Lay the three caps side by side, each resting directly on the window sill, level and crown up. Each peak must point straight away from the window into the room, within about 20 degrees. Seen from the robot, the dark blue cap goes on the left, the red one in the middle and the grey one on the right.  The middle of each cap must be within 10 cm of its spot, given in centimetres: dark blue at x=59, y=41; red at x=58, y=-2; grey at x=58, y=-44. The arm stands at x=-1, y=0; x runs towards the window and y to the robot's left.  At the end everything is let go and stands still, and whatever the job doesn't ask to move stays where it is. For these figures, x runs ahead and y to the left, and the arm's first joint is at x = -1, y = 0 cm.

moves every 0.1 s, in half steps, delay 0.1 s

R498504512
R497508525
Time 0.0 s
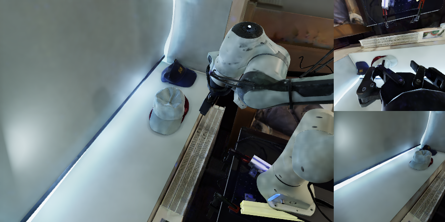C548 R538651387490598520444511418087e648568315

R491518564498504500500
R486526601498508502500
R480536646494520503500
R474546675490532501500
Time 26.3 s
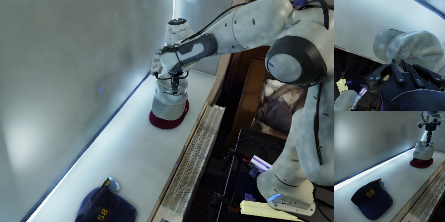C548 R510681444500600502502498600026e577566358

R562512679496410499490
R560516679493400497490
R553520678492396497490
R550524679492394497490
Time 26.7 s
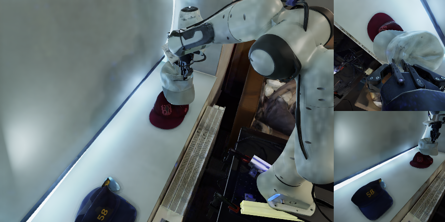C548 R521680468499600504467496594026e574570366

R547540677492392497490
R545554677492392497490
R539582658490408499490
R530602643490426499490
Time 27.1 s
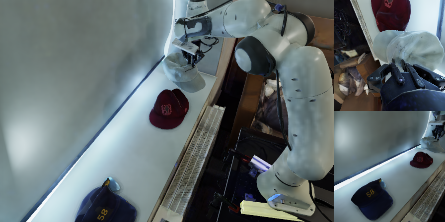C548 R534682497501600504420498560026e573583385

R513622603490450501490
R500634569490468503490
R487624536490482503490
R480608519492488503490
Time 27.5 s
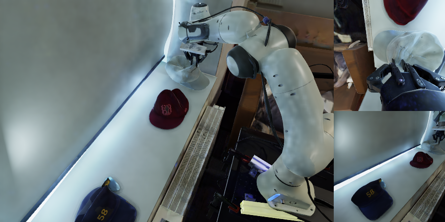C548 R539694512502600503409500541026e573597398

R481580511495492505490
R483560508497492507490
R487542508497494508540
R491530507497494508540
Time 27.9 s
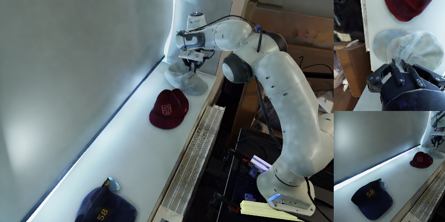C548 R538706513504600502407503538026e572606402

R491526505497496508540
R492528503495496507540
R492528503495496507540
R492528501495496507535
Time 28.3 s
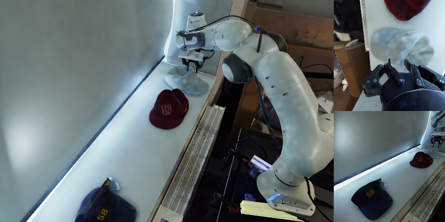C548 R538706514503600502407502538056e572606402

R496526501495496505526
R498518500496496503517
R498508500498498502508
hold
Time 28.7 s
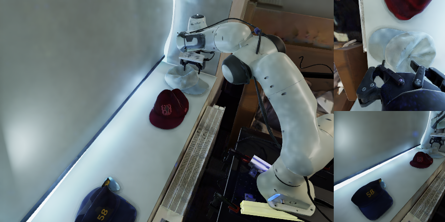C548 R537710514500600500407500536087e572609404

R497494496
R499494496
R501496494
R503498493
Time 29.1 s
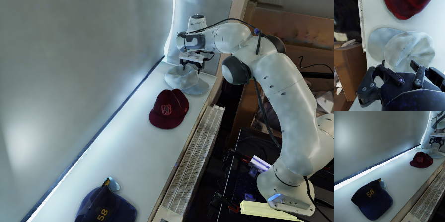C548 R537710515500600501407499536087e572609404

R503498493
R503498493
R503498493
R503498493
R503498493
R503498495
R503498495
R503498495
R503498495
R501496496
R502496498
hold
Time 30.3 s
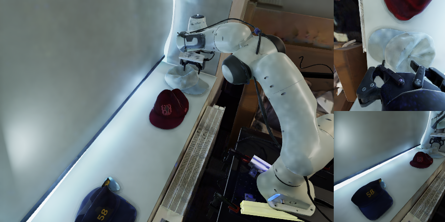C548 R537710514500600500407500536087e573609404

hold
hold
hold
hold
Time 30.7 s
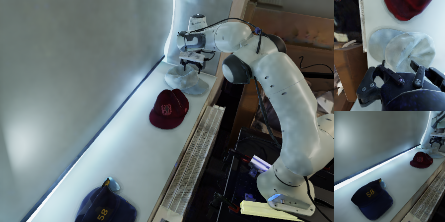C548 R537709514500600500407500536087e573608404

R498488500
R498472500
R495436495
R493402491
R477392467
R466394444
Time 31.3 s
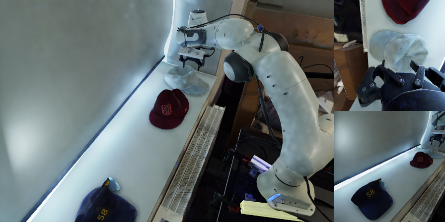C548 R535701513498600500407498535087e573604402

R440428407499504494500
R422462378499508492500
R409492353501510492500
R402508346503512492500
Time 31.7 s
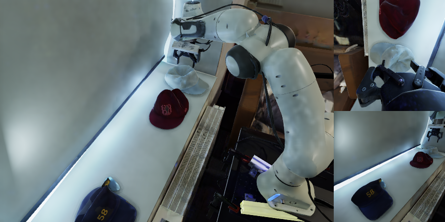C548 R523689500497600498406498535087e570594394

R402512350505512493500
R405510356507512495500
R416506377508512497500
R426502393510512499500
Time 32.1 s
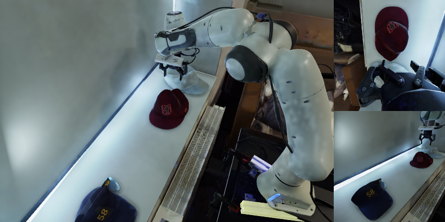C548 R505692474500600496407502538087e565586381

R450498430510510499500
R466498458510508501500
R485496492508508501500
R498494512508506501500
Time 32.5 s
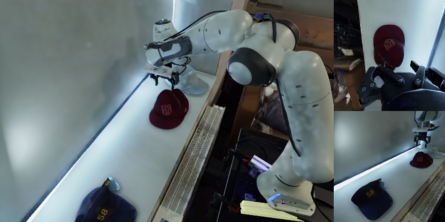C548 R496692459501600496408503539087e563582373

R501494524508506501500
R500494526510506501500
R498494527510506501500
R498494527510506501500
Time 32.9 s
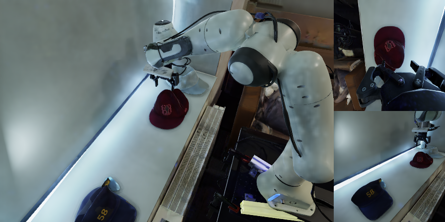C548 R496692458501600496408503540087e563581373

R499496522506504501500
R498496514
R499498508
R497498505
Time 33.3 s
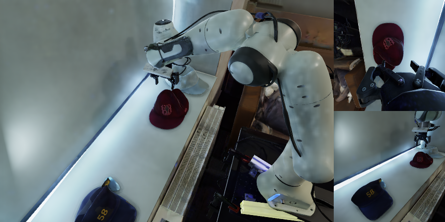C548 R496692461501600499409501542087e564581373

R496500501
R496500501
R496500501
R496500501
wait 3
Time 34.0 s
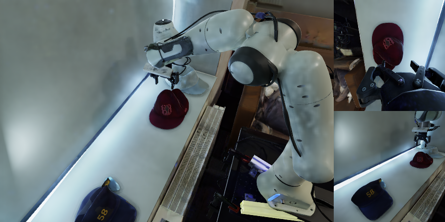C548 R496692461501600499409501542087e563581373

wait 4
R500512500
R500522502
R501552506500502500500
R499580510
R498600512
R498608512502502502500
R495594511
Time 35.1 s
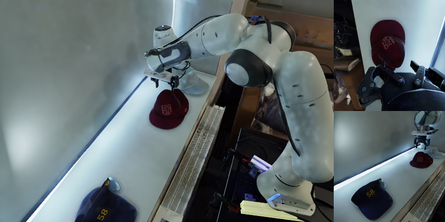C548 R496700462502600500409502542087e562584375

R493578509
R493554507
R493538507
R491522505499502506460
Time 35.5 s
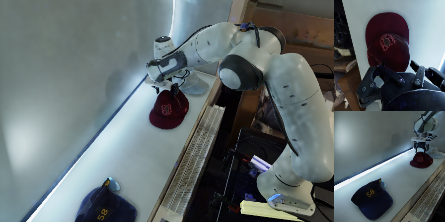C548 R497712463502600500410502543087e559589378

R491514505499502506460
R491510505499500504460
R492512503499500504460
R494514501498500502460
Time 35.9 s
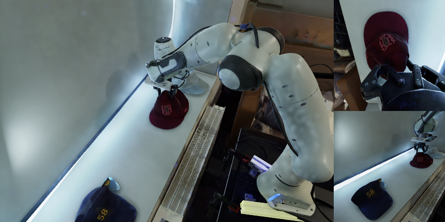C548 R496712463501600501410501543060e558590378

R496514501498498502460
R496512501500498502460
R498508502500498502463
R498502502500498500467
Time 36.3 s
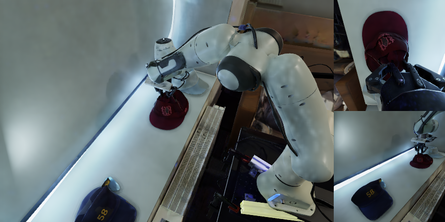C548 R496714463500600500410500544033e558591379

R498498502502498500467
R499496504502500500467
R499494504
R499494504
R500496502
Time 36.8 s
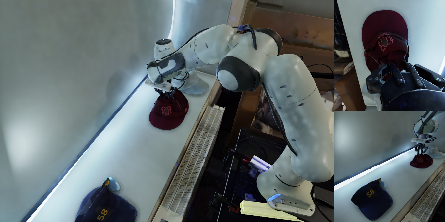C548 R495714463500600500410500543033e558591379

hold
R502486502
R502472502
R502442500
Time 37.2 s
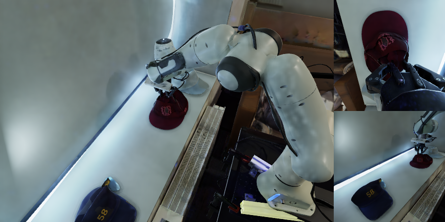C548 R495714464500600500410500543033e558591379

R505414495
R509410491
R514418484
R518444481495500495490
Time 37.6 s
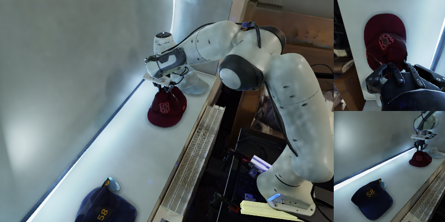C548 R493705466498600502410497543032e559588377

R521466479495500493490
R524482481495500493490
R524488481495500493490
R524488481495500493490
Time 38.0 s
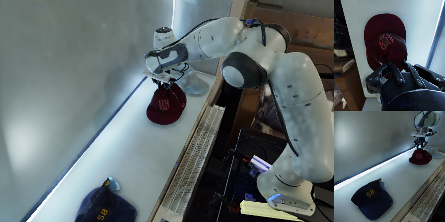C548 R492701466497600502410496543032e560586377

R524488481495500493490
R520486483495500495490
R514486486
R511490490
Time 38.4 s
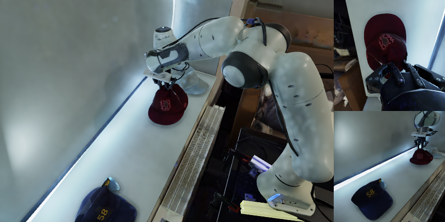C548 R494701464499600500409499542032e561586376

R507496493
R503502495
R502504498
R498504500
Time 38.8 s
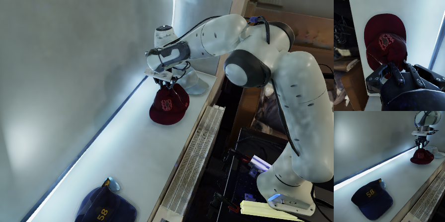C548 R496699463500600500409500542032e562584376

R496502503
R494500503
R494500503
R494500503
R494500503
R496500503
R497500505
R491500493
R487500482
R473502449502484500490
R464502418502468500490
